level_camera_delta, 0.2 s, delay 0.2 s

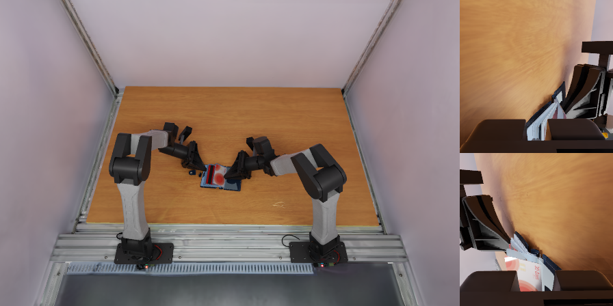R -5 929 428, -86 50 9, 49 87 -9, 7. L -101 932 463, 86 50 -8, 49 -87 -7, 0. Camera 947, 1 86 50, 100 -1 0

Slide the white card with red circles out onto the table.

R499489502502500502501 L491527492499502512500
